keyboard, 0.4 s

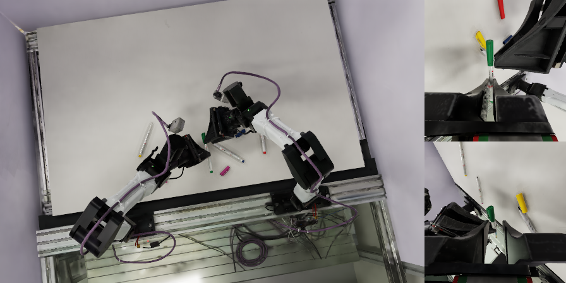R -4 1319 240, -72 68 -16, 67 73 10, 27. L -21 1318 190, 60 66 45, 67 -72 16, 9. Camera 1390, 0 99 17, 100 0 0

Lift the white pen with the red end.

R> d2 r2 L> a1 w1 q1 x9
